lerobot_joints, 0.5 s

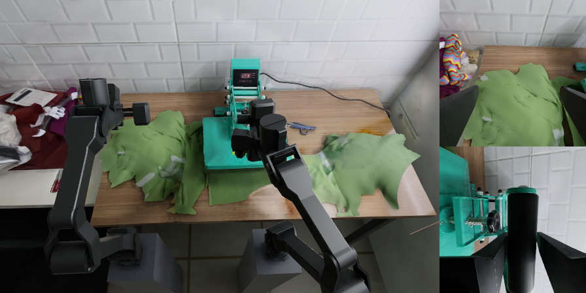R joints 21 47 49 -20 11 -84, 301 -154 304, 94 14 -31, 31 0 95, 31. L joints 0 70 74 -44 0 -1, 353 229 293, 78 0 -63, 0 -100 1, 86. Camera -182 -36 895, 55 -3 -83, -4 -100 0
{"right_j1.pos": 20.7, "right_j2.pos": 47.3, "right_j3.pos": 48.9, "right_j4.pos": -20.3, "right_j5.pos": 11.4, "right_j6.pos": -83.8, "right_grip.pos": 37, "left_j1.pos": 0.3, "left_j2.pos": 69.6, "left_j3.pos": 74.4, "left_j4.pos": -44.0, "left_j5.pos": 0.5, "left_j6.pos": -0.5, "left_grip.pos": 100}

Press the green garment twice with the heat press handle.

{"right_j1.pos": 18.6, "right_j2.pos": 51.8, "right_j3.pos": 57.1, "right_j4.pos": -22.4, "right_j5.pos": 9.4, "right_j6.pos": -84.5, "right_grip.pos": 36, "left_j1.pos": 0.3, "left_j2.pos": 69.6, "left_j3.pos": 74.4, "left_j4.pos": -44.0, "left_j5.pos": 0.5, "left_j6.pos": -0.5, "left_grip.pos": 100}
